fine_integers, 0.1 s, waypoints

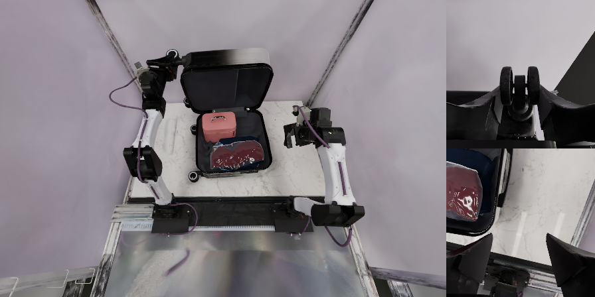R 270 -294 269, 60 15 -78, 25 -97 0, 83. L 561 249 494, 95 -15 26, -26 -2 96, 47. Camera -169 13 963, 50 3 -87, 0 -100 -3
26963,-29406,26946,-28703,-3743,-9982,8340,56109,24946,49406,11117,8865,12428,4655

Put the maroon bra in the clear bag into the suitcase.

27058,-29239,27246,-28598,-3779,-10131,8440,55991,24942,49602,11131,8846,12437,3730
